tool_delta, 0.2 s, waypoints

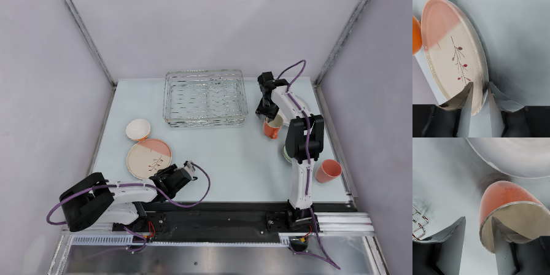R 257 868 627, 20 94 29, 86 -3 -51, 36. L -217 934 384, -15 63 76, 44 73 -52, 20. Camera 955, -2 86 52, 100 2 0

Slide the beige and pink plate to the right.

R503502493503502500499 L498504506496500500501
